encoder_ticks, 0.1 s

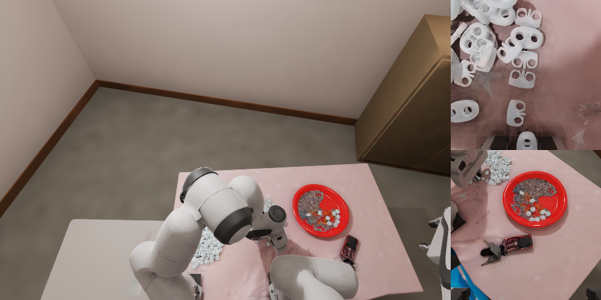R joints -7 -44 -62 -133 -20 102 -56, 113 -625 370, 21 24 -95, 74 -67 0, 78. L joints -48 30 -7 -142 24 171 32, 221 -162 9, 0 0 -100, -91 -42 0, 20. Camera -107 20 1199, 57 1 -82, -1 -100 -2
1966,1545,1343,531,1815,3205,1407,78,1497,2392,1963,437,2323,3991,2409,20

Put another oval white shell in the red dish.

1966,1545,1343,531,1815,3205,1407,78,1496,2388,1961,435,2322,3991,2407,14
